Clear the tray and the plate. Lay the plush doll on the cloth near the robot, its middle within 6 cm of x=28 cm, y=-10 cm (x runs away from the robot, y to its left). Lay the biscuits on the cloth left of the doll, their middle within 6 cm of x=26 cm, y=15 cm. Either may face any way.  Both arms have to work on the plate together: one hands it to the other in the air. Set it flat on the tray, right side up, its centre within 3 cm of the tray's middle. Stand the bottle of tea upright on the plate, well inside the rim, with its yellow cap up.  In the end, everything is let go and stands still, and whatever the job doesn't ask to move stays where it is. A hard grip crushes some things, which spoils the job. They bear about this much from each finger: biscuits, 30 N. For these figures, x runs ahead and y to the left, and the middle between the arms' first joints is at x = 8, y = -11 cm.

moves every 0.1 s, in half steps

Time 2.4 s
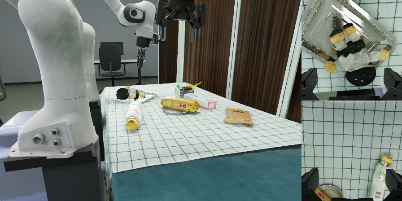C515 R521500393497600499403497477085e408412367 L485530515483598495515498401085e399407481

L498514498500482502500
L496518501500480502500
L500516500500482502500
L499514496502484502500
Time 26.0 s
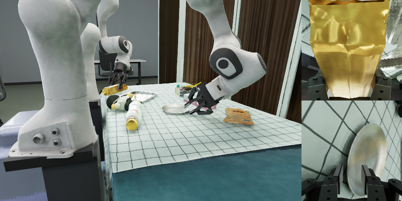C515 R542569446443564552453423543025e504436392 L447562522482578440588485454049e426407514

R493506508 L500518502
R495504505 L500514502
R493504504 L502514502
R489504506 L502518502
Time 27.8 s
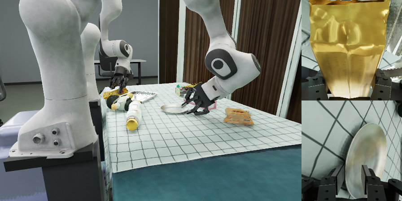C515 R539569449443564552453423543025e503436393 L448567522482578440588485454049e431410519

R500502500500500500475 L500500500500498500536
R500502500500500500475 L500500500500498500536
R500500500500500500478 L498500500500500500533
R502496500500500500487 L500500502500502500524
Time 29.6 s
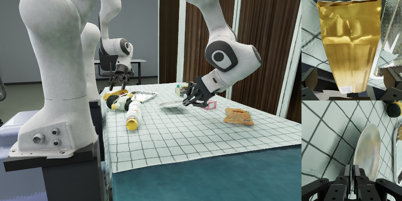C515 R538561450443564552453423543004e499431393 L449563525482578440587484454085e429409517

R472466524505498505496 L515438534497504496500
R474478524505498505496 L512448528497504495500
R470476531508498507496 L515456505493510485500
R461472539508500509496 L517460484487516478500
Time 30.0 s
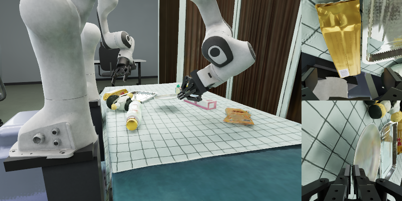C515 R532555455439558553457419539004e497429393 L452553529484576437583475449085e423407512

R468482531506500507496 L517472482490510484500
R473488526505500503496 L513482483493510485500
R479488525507500505496 L512488481493512485500
R475486526507498505496 L514486481491510486500
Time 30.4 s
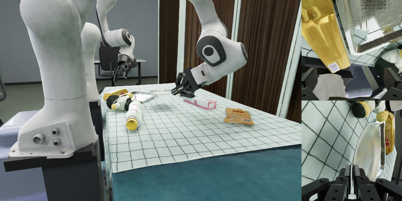C515 R527552461436554555459416536004e495428394 L454549526487574434575464445085e421406509

R480488521505498503496 L511486485494508489500
R488492513 L506492491496504493500
R490494510502502502496 L504494491499502494500
R490496510503502504496 L506494491496502493500
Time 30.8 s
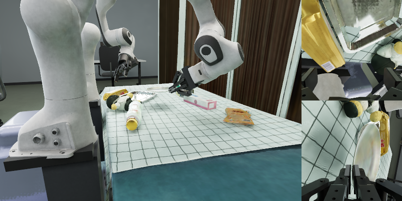C515 R524550464435551555461414533004e495427394 L456547524488572432570458443085e420406508

R488494513 L506494491496504493500
R490494512 L507494492497504495500
R490494512502500502496 L507494492497504495500
R488496513 L507494492497504495500
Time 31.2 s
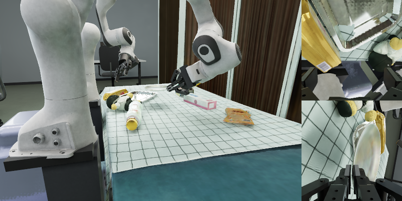C515 R522549466434550556462413532004e494427394 L457546522489571431567454442085e420406508

R493498508 L503496495
L503498495
L502498498
hold
hold
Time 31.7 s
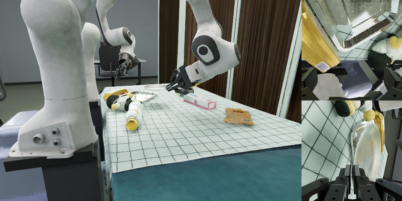C515 R521549467434549556462413532004e494427395 L457546522489571430566453441085e420406507

hold
hold
hold
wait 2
R496498503 L523496495496504493500
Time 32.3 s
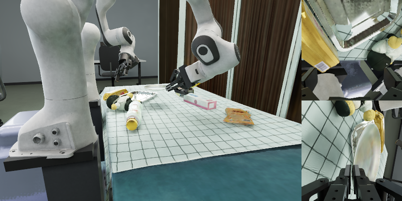C515 R521549467434549556462413532004e494426394 L458545522489571430565452441085e420406508

R495496507 L545494491493510485500
R492492510 L567490486488514482500
R492492512 L570492485488516480500
R494494509 L559492488490514484500
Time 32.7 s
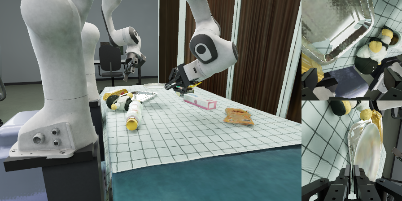C515 R520547469434549556462413532004e493425395 L470543519491567426551440439085e425407510

R494494509 L555492489490514484500
R494494509 L561490487488514480500
R494492509 L559494490488512484500
R492494512 L559494488488514484500
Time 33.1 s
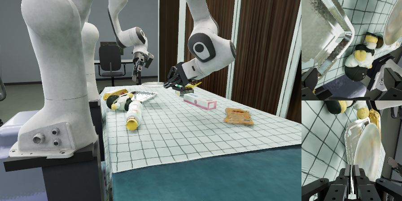C515 R519546470434549556462413532004e492425395 L481542516492563423539431439085e430408513

R492494512 L565490486488516480500
R494494509 L559492490490512484500
R494492509 L557494488490514484500
R494492509 L554494485488514482500
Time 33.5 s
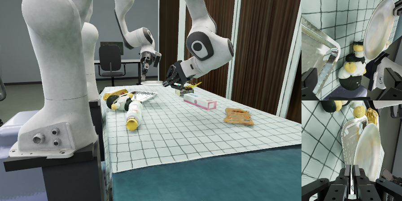C515 R517545472434549556462413532004e491424395 L492540513492559419522422441085e436411517

R492494510 L554494487489512486500
R494496509 L542500487491512486500
R495496507 L530500488491512486500
R495496507 L524502489494510489500
